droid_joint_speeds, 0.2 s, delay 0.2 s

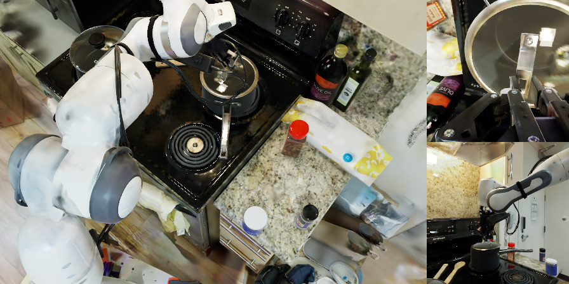R joints 14 18 -12 -94 -20 123 26, 706 -28 162, 22 -33 -92, 24 93 -28, 18. Camera 77 -267 1003, 40 19 -89, 40 -92 -1

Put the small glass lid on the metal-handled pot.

[0.00, 0.00, 0.00, 0.00, 0.00, 0.01, -0.01, 1.00]
